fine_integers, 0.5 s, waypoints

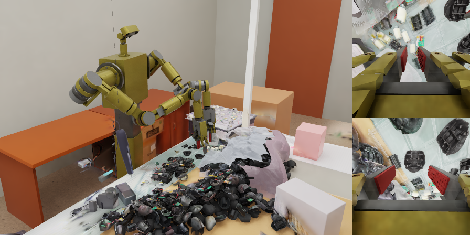R 514 -53 58, 9 10 -99, -72 70 0, 67. L 515 92 63, 10 -10 -99, -72 -70 0, 21. Camera 941 -1679 874, -32 88 -34, 94 34 0
51438,-5274,5757,-11710,27778,811,6660,51527,9215,6268,28356,-11932,2035,2113

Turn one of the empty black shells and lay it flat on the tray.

50733,-5198,3721,-11580,27824,785,6652,51626,8910,4068,28330,-11972,1940,2037
